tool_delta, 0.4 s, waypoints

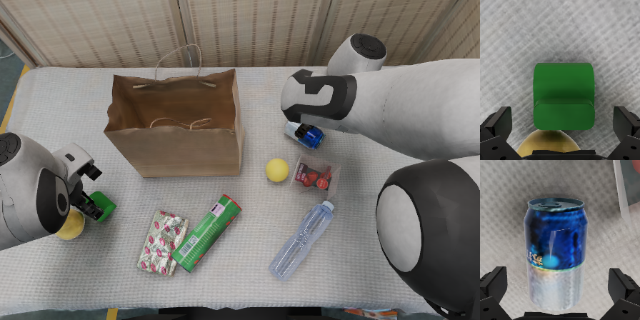R 182 783 436, -14 99 6, -60 -4 -80, 85. L -389 793 218, -1 100 1, 78 1 -63, 85. Camera 866, 0 92 39, 100 1 0

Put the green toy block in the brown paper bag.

R504498553504501499500 L500502541498499500500
